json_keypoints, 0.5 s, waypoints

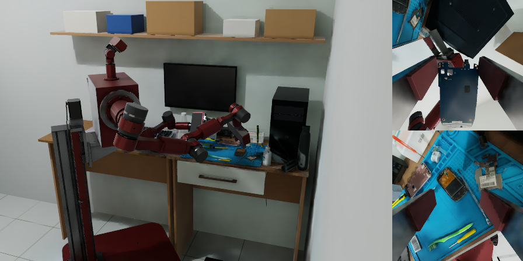R 682 -22 93, 37 37 -85, 14 -93 -34, 64. L 584 108 166, 69 -71 14, 32 47 83, 55. Camera -252 -1654 848, 35 87 -34, 93 -38 0
{"right": {"points": [638.1, -66.6, 195.2, 676.2, 17.0, 107.5, 688.3, -60.5, 78.6]}, "left": {"points": [501.2, 193.9, 149.2, 595.5, 125.8, 196.8, 571.8, 90.9, 134.9]}}

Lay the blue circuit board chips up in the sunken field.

{"right": {"points": [581.5, -48.6, 245.6, 604.7, 65.3, 194.7, 593.1, 10.7, 134.1]}, "left": {"points": [501.1, 193.8, 149.2, 593.5, 122.9, 191.6, 573.6, 93.7, 140.0]}}
